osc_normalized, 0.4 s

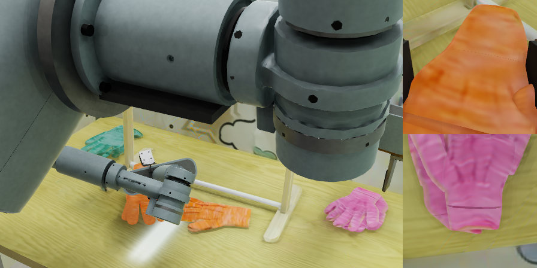R 587 -359 99, 2 0 -100, 17 99 0, 88. L 397 115 57, 51 68 -52, 80 -59 1, 66. Camera -339 -455 671, 77 42 -48, 48 -88 0

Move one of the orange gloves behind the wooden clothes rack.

[0.000, 0.000, 0.000, 0.000, 0.000, 0.000, -1.00, 0.036, -0.006, 0.018, 0.011, -0.008, -0.031, -0.35]
